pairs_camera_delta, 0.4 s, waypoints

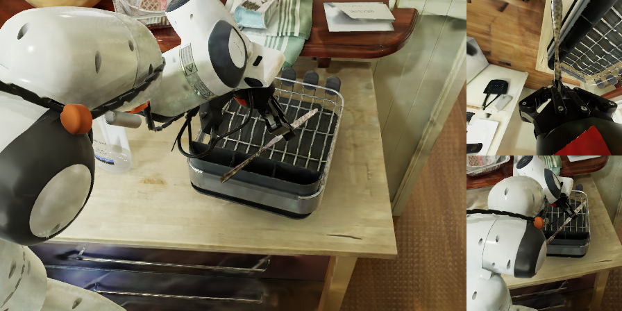R 106 -47 1002, 53 57 63, -14 -67 73, 12. Camera 1050, 0 -62 -78

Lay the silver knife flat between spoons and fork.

position x=-183 y=+20 z=+24 rotation rx=-5.5 ry=-21.2 rz=-10.7 grip=-12
